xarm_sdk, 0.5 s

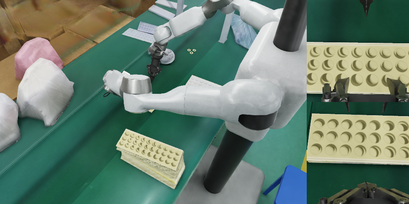R 569 -135 50, 0 39 -92, 100 0 -1, 0. L 574 5 51, -3 -53 -85, -100 6 0, 63. Camera 32 686 1031, 34 -55 -76, -85 -53 0
right.set_servo_cartesian([568.6, -134.6, 49.8, -179.7, -22.9, 89.7])
right.set_gripper_position(0)
left.set_servo_cartesian([573.7, 4.7, 51.1, 179.9, -31.8, -93.1])
left.set_gripper_position(597)

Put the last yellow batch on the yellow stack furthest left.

right.set_servo_cartesian([591.8, -115.9, 41.9, -179.7, -22.9, 87.9])
left.set_servo_cartesian([598.5, 22.1, 43.0, 179.8, -31.3, -93.0])
left.set_gripper_position(595)
